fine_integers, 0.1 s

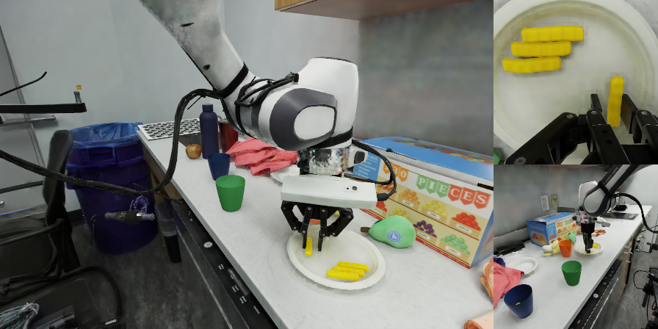R 557 -124 17, 0 1 -100, -54 84 1, 25. Camera 178 -342 357, 63 69 -37, 73 -68 -1
55674,-12363,1698,-8739,30126,151,2538

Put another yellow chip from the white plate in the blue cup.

55445,-12308,1679,-8696,30151,126,2528
